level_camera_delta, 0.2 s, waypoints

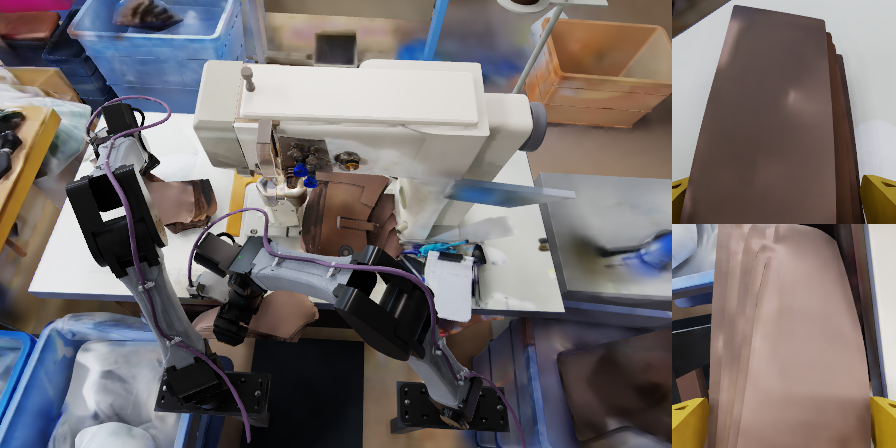R -184 832 244, -31 93 -17, 21 24 95, 78. L -482 809 581, -51 81 29, 58 8 81, 75. Camera 864, 2 87 49, 100 -2 0

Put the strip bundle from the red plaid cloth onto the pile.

R498497501501500503480 L500496502500500501480
